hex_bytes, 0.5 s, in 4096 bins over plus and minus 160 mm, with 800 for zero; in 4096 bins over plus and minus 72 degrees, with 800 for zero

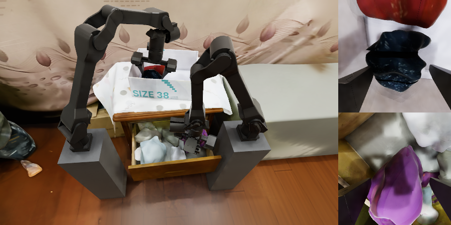R 124 715 417, 9 98 17, -91 1 41, 86. L -70 483 620, -17 99 -1, 98 17 -8, 80. Camera 810, 0 77 64, 100 -1 0

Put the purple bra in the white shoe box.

7C87F98D17F980F80A0D47D47E544778E88D7F5128
